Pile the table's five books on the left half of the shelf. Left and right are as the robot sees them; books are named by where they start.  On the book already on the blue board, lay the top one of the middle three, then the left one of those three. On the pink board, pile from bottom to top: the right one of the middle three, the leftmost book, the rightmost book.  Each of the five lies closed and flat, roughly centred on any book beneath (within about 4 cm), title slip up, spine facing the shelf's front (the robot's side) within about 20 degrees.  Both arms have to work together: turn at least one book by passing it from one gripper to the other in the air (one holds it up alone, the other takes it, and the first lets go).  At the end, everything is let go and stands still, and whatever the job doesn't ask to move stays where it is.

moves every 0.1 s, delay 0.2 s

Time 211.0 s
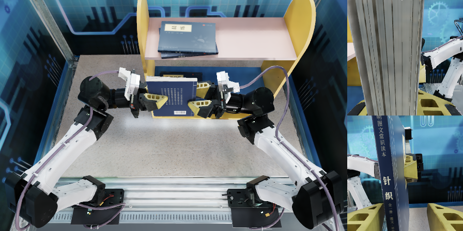C560 R511636352401484502500510600041 L499633351599487498499509400009

R499496498 L500502501
R500497499 L501503501
L501503501
L501503501
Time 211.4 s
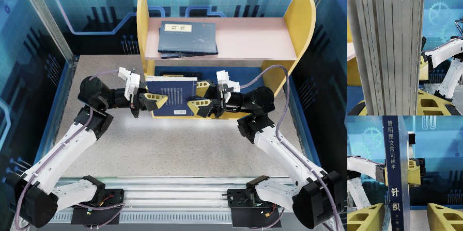C560 R511635352401483501500508600041 L499633351599487498499508400009

L501503500
L501503500
L501503500
L501503500
L500502500
L500502500
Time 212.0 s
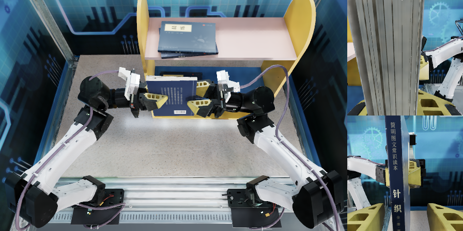C560 R511634352402483501500507600041 L499633351599487498499508400009

L500503500
L500502500
L500502500
hold
